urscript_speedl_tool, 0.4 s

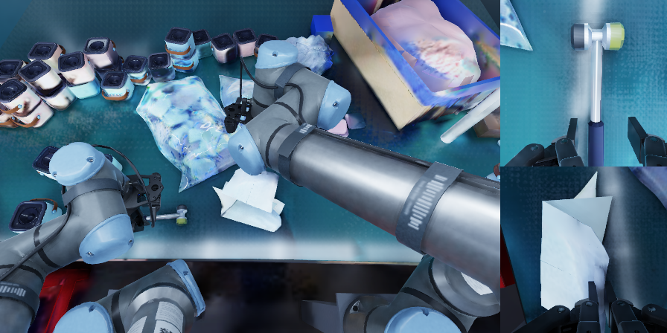R 21 618 302, -10 95 -30, 19 31 93, 8. L -289 675 190, 0 100 0, 13 0 -99, 48. Camera 747, 0 90 44, 100 0 0

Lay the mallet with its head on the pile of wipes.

speedl(in_tool([-0.002, 0.005, 0.145, -0.07, 0.00, 0.00]), a=5) # right
rq_move(255) # right
speedl(in_tool([0.023, -0.002, 0.003, 0.00, 0.00, 0.02]), a=5) # left
rq_move(115) # left
